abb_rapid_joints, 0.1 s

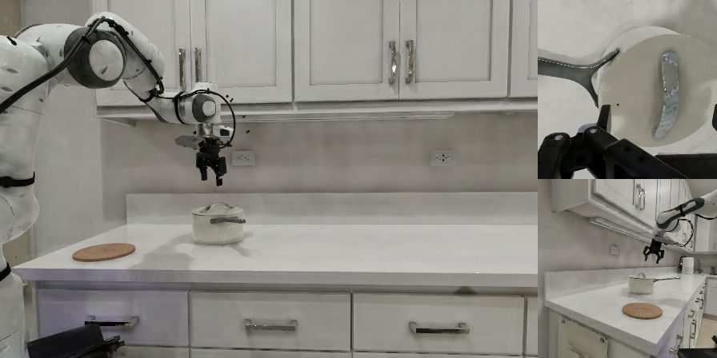R joints -22 15 54 -99 -8 119 23, 579 312 227, 12 18 -98, -16 98 16, 87. Camera 94 -678 295, 60 80 -5, 80 -60 -1
MoveAbsJ [-22.4,15.0,54.2,-99.0,-8.1,118.7,23.3], vmax, fine, tool0;
g_MoveTo 87.0;

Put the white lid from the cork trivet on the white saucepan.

MoveAbsJ [-22.2,15.5,54.2,-98.5,-8.3,118.5,23.4], vmax, fine, tool0;
